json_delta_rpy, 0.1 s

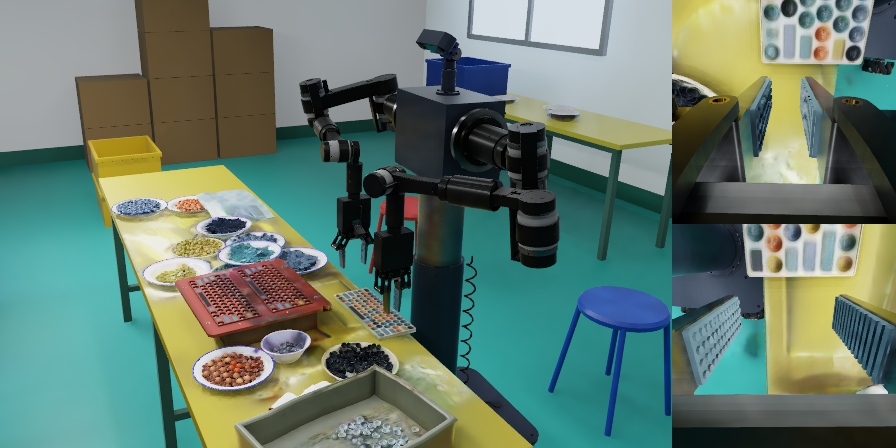R 259 -56 95, 0 -1 -100, 100 9 0, 62. L 274 260 103, 0 0 -100, -100 -10 0, 20. Camera 945 1677 899, -32 -88 -34, -94 34 0

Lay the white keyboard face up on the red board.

{"right": {"position": {"x": -0.3, "y": -0.5, "z": -1.2}, "grip": 0.76}, "left": {"position": {"x": 0.2, "y": 1.1, "z": -1.5}, "grip": 0.26}}
